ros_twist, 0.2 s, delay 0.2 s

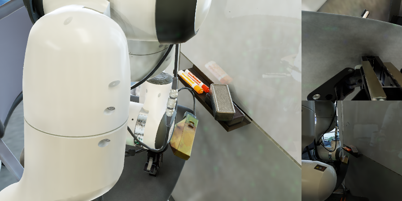R 402 34 -23, -1 3 -100, -100 -8 1, 16. Camera -151 -167 765, 70 27 -66, 36 -93 0

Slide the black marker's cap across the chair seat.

twist: {linear: {x: 0.002, y: 0.001, z: 0.000}, angular: {x: 0.01, y: 0.01, z: 0.03}}
gripper: {position: 0.000}
